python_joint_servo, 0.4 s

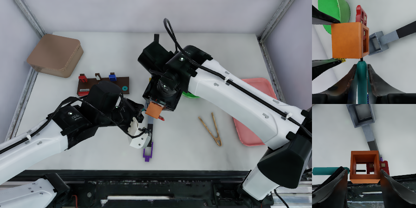R joints 46 105 100 -68 10 69, 273 -12 181, 32 10 -94, -37 -91 -22, 46. L joints -41 73 47 -18 22 85, 255 44 159, 26 -73 -63, -58 40 -71, 15. Camera 1 4 715, 44 -2 -90, 0 -100 2
right.servo_j([0.807, 1.835, 1.754, -1.195, 0.169, 1.208])
right.gripper.move(0.046)
left.servo_j([-0.724, 1.271, 0.816, -0.309, 0.392, 1.488])
left.gripper.move(0.015)

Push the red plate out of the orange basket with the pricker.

right.servo_j([0.677, 1.564, 1.529, -1.069, 0.148, 0.961])
right.gripper.move(0.032)
left.servo_j([-0.581, 1.247, 0.853, -0.430, 0.474, 1.568])
left.gripper.move(0.000)
